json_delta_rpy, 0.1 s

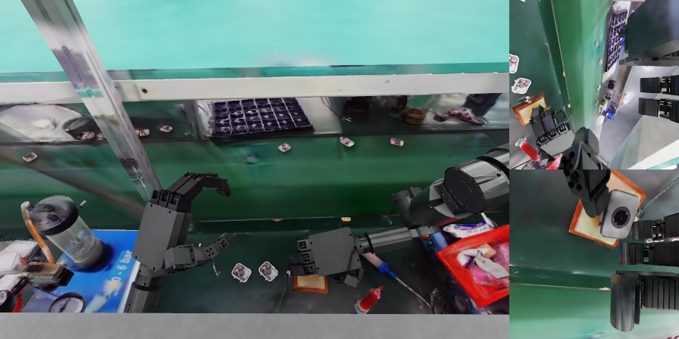R 317 -157 71, 26 1 -97, -31 -95 -9, 31, tips -58 -66 137, -69 -115 136, -34 -106 113, -6 -90 64. L 317 77 321, 29 -77 -57, 94 13 30, 74, tips -58 70 137, -72 152 129, -50 178 130, -11 105 32. Base. Camera 59 2 755, 66 1 -75, 0 -100 0

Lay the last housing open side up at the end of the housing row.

{"right": {"grip": 0.22}, "left": {"position": {"x": 1.5, "y": 0.7, "z": -0.5}, "rotation": {"roll": 0.4, "pitch": 0.4, "yaw": 0.0}, "grip": 0.59}}
